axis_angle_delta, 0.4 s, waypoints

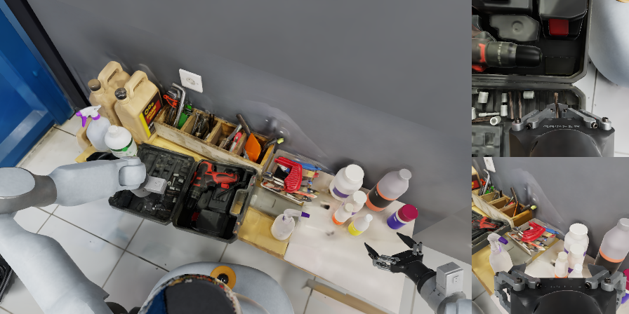R 297 -452 298, 74 31 -60, 38 -93 -1, 102. L 419 243 39, -3 -19 -98, -98 18 0, 6. Camera 22 -46 1209, 48 3 -88, 8 -100 1

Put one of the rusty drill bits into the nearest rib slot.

left position: -0.2 -0.1 -1.9; rotation: -0.86 0.21 0.47 1.1; gripper: 0.0
